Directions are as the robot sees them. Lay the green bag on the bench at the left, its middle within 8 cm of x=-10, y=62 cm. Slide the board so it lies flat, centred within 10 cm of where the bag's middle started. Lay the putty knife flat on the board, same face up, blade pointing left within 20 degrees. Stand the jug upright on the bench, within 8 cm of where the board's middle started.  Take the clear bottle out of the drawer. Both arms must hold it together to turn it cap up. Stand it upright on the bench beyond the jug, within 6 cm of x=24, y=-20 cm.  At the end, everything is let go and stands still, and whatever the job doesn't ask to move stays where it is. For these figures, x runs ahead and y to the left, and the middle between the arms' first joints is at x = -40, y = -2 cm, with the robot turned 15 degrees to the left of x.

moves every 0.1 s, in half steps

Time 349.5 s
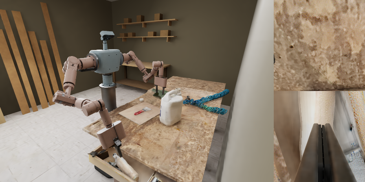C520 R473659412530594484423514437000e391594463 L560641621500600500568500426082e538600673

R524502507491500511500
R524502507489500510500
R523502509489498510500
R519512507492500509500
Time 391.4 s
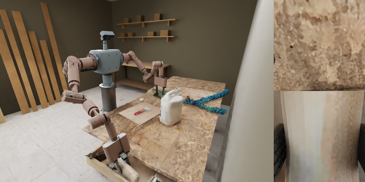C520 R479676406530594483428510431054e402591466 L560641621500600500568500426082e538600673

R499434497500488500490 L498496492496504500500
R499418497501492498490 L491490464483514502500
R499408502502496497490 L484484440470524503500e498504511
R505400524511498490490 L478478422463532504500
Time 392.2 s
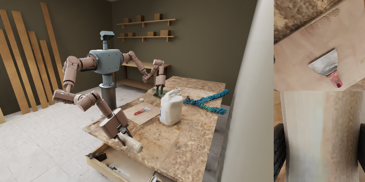C520 R484639424550587505438540433054e392591461 L552632592486588455531461414082e536603675

R528470618532496472490 L473472408455536506500e478518478
R531480625532496472490 L459472407455534506500
R534482629532498472490e492572553 L452474412453530505500
R534480629534498473490e498574563 L426476420450524503500
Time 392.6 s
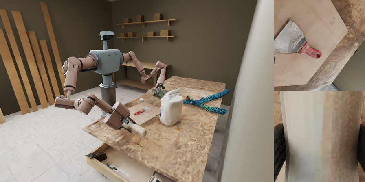C520 R491633449566571525450566444054e388604469 L543626572470568433511432427082e529609672

R536480630534498473490 L404478426448518502500
R536480630533498471490 L390482431446516501500e387578487
R536480630533496471490 L383482434446512501500e376572486
R533480630534498473490 L392484430445512503500
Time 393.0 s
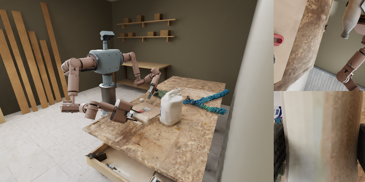C520 R498629473577550540465585460054e388616482 L524621559463541417503411455082e510622670

R536478630534498473490 L402488429446514501500
R535478631535498472490 L427492430450512503500
R535476631535498472490 L447494432454512503500
R533476626534498473490 L469498454470508503500e501496487
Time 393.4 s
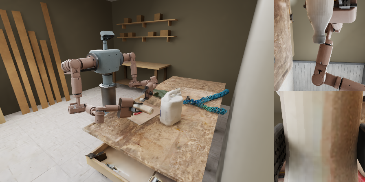C520 R505624500584522550485597482054e389627504 L507620544453508412497400493082e496627665

R533476619533498475490 L484496472484504504500e515496502
R522484585524498482490 L494500490495502501500
R513490554516500488490e515502562
R508494523507500495490e511500532
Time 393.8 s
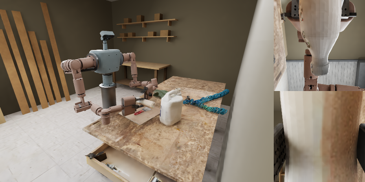C520 R511620519585501553499600499054e391630523 L505620541452501412500400500082e498626665

R502498508 Le510500511
Le510500511
hold
hold
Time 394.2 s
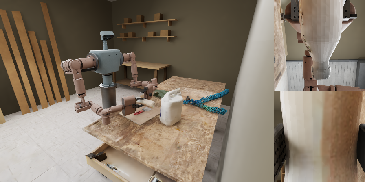C520 R511620520585501553500600499054e392630524 L505619541452501412500400500082e499626666

hold
L498500492500500500492
L495500485498500499492
L489500471
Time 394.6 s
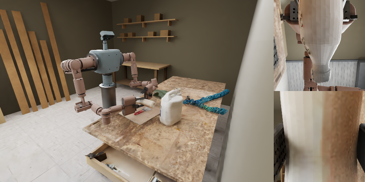C520 R511620520585501553500600499054e392630524 L504620539452500412499400500075e499626665

L480498458498500499500e511492485
L475498451e514490485
L472500449
L476500454
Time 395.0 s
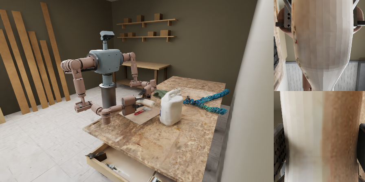C520 R511620520585501553500600499054e392630524 L500620529452500412499400501075e501624660

L478496459
L485498475e520492498
L490498485e529494510
L496504495
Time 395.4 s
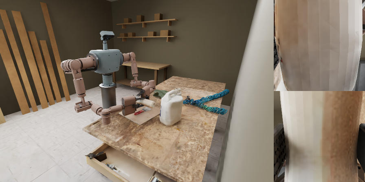C520 R511620520585501553500600499054e392630524 L496619524452500412499400501075e503622658

hold
hold
hold
L502500501498500499467
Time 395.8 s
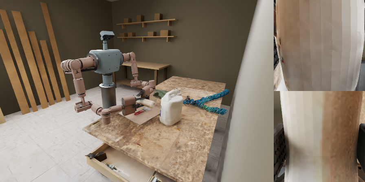C520 R511620520585500553500600499054e392630524 L496619524452500412499400501075e503622658

L502500501498500499467
L500500500500500500488
L500500500500498500489
L500500500500500500489
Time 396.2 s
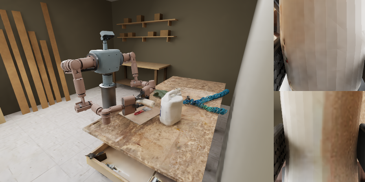C520 R511619520585500553500600500054e392630524 L496619524452500412498400501054e503622658

L500500500500500500489
hold
hold
hold
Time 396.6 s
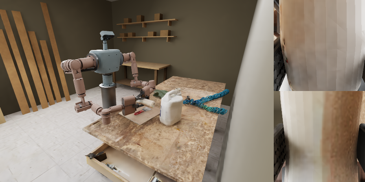C520 R511619520585500553500600500054e392630524 L496619524452500412498400501054e503622658

hold
R500502500502500504490 L500498500502500504490
R500502500507500508490 L500498500507500508490
R500504500513500517490 L503496499514500515490
R499510502520500525490 L503492499521500524490e534490513
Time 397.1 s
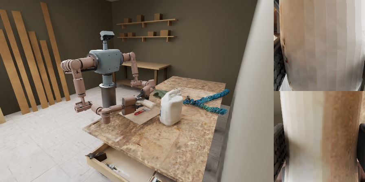C520 R511621520585504553490599509054e392630523 L496619524452502412508401493054e505621659

R499512502524500530490 L501492498524500530490e540488514
R497510501527500534490 L503494499527500534490
R497510501526500536490 L503492499528500535490
R496510502526500536490 L504490498528500535490
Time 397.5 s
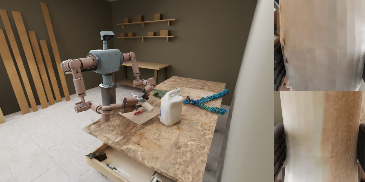C520 R510624520582515555465589528054e394629521 L497617523451507413534410473054e511619660

R496510502528500535490 L504490498528500532490
R496510502528500535490 L505490496528500535490
R495508504526500536490 L506492497528502535490
R493506505527500537490 L506492497528502535490
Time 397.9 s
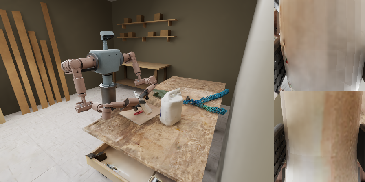C520 R509625521577525559443568546054e397627517 L498616522448512416556430455054e516615658

R493506505528500535490 L507492495528500535490
R493506505528500535490 L506492494528500535490
R493506505528500535490 L507494495528500535490
R493504505528500535490 L508494493528500535490e530468485
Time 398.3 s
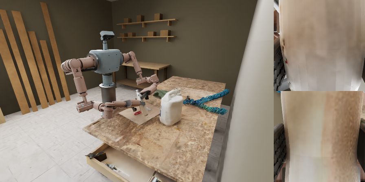C520 R507627523569531565428539558054e402624514 L499615522444516419571458443054e521609654

R493502505527500537490e534480490 L508494493528500535490e529466482
R492502507527500537490e534480490 L508496493530500536490
R494498506526500531490 L508496493526500531490
R495500504522500526490 L508496493522500526490
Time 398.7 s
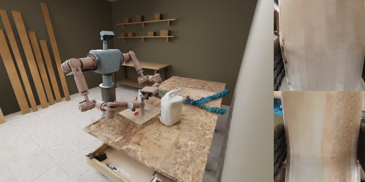C520 R505627524561533572422508563054e407621512 L501614520440517422577489438054e525603651

R496500502515500518490 L505496496515500518490
R497498501509500512490 L502496497509500512490
R498500499505500507490 L501500498505500507490
hold
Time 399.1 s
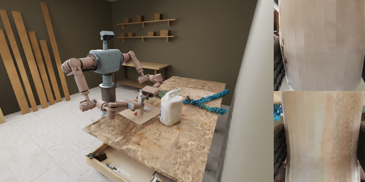C520 R505627524559533574422499563054e409620510 L501614520438517423578499437054e526601649

hold
hold
hold
L500498500500500500530
L502500501500500500530
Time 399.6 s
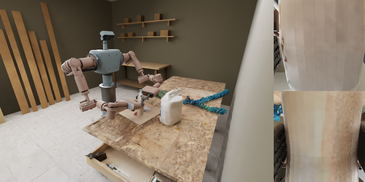C520 R505627524559533574422498563054e409620510 L501614520438517423578499437071e526601649

L502500501500500500511
L501498503
R494500494 L512496516
R489500487500504500490 L522494529e522498529
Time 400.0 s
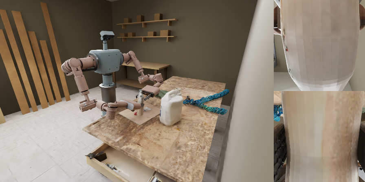C520 R504627523559534574422498563054e408620510 L503613522439517423578499438082e527601651

R480500467500510500490 L541492549e531500546
R471502451500512500490 L556490567
R470508425500514500490 L561490582
R472510405500514500490 L561492591
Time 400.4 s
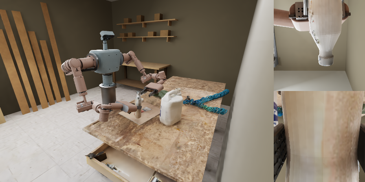C520 R499628511565533568428498570054e403622506 L514609536439517423578499438082e534601663

R476512386500514500490 L562496601
R481514378500516500490 L560498607
R482514376499516502490 L560500611e506514577
R482514376499514502490 L560500611e502512573
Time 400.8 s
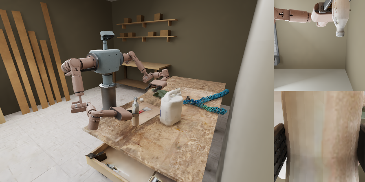C520 R494631489571534562435498576054e399620496 L525608555438517423578499437082e537603677

R483512382500514500490 L561498610
R484514389500514500490 L560498611
R487520416500508500490 L551500595
R488522437 L543500578
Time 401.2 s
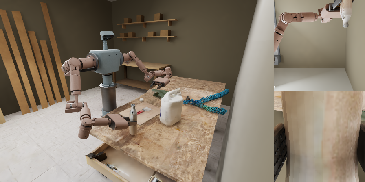C520 R491635466576533556441499581054e397613483 L537607579439517423578499438082e539601692

R491522460 L526500547
R494520475 L511500520e496504507
R497514489 L503500506e495506497
R499508497
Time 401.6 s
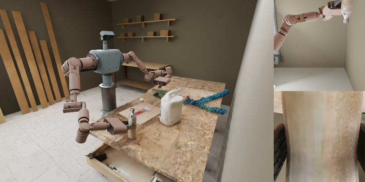C520 R490638461576533555442498581054e397610478 L540607584439517423578499438082e539601695

R500504500
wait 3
R500502500
R500504500
R500506500
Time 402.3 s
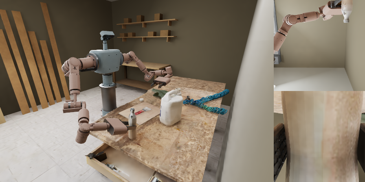C520 R490639461576533555442498581054e397610478 L540607584439517423578499438082e539601695

R500506500
R500506500
R500506500
R500500500
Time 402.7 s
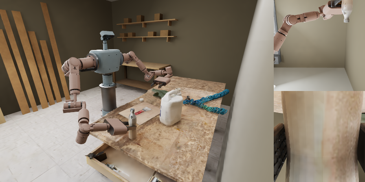C520 R490639461577533555442498581054e397610478 L540607584439517423578499438082e539601695

hold
hold
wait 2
R500502500500500500529
R500502500500500500529
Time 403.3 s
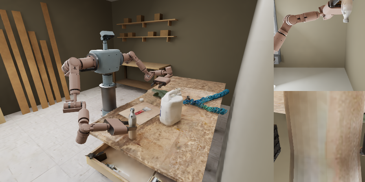C520 R490639461577533555442499581075e397610478 L540607584439517423578499438082e539601695

R498500499500500500513
R497498498
R484494488
R471488478
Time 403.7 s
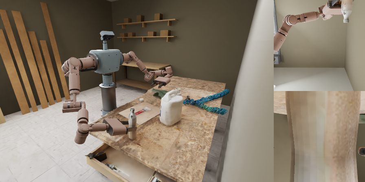C520 R488639460576533555442499581081e395609476 L540607584439517423578499438082e539601695

R452480463498498499500
R436476451
R432486442481484501500
R434494438462470501500
